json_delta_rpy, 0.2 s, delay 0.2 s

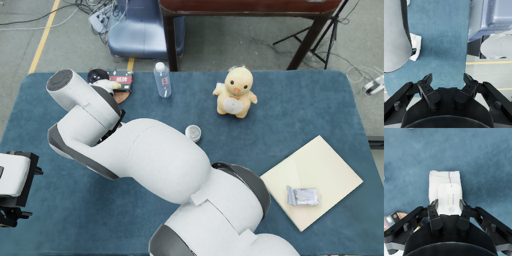R 564 240 68, -3 -9 -100, -92 39 -1, 57. L 326 329 303, -3 2 -100, -100 2 3, 85. Camera 245 -33 851, 39 -1 -92, -2 -100 0

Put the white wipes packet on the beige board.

{"right": {"position": {"x": -2.6, "y": -27.6, "z": 5.8}, "rotation": {"roll": 0.9, "pitch": 1.4, "yaw": -1.6}, "grip": 0.19}}
